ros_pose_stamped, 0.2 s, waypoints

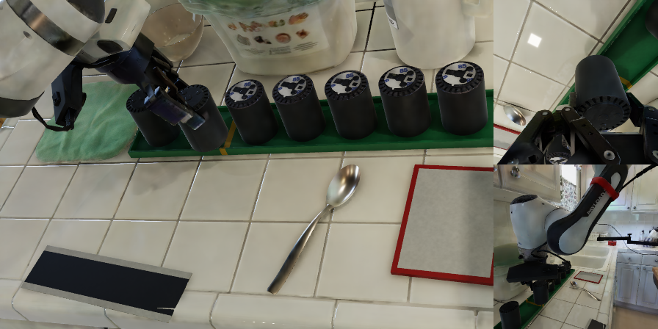R 622 250 107, 17 -30 -94, 86 51 0, 60. Camera 0 -202 708, 60 39 -70, 24 -92 -31
pose: {position: {x: 0.6217, y: 0.2498, z: 0.1071}, orientation: {x: 0.488, y: 0.855, z: -0.088, w: 0.150}}
gripper: {position: 0.0604}

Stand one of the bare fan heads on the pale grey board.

pose: {position: {x: 0.5812, y: 0.2098, z: 0.1223}, orientation: {x: 0.488, y: 0.856, z: -0.088, w: 0.150}}
gripper: {position: 0.0198}
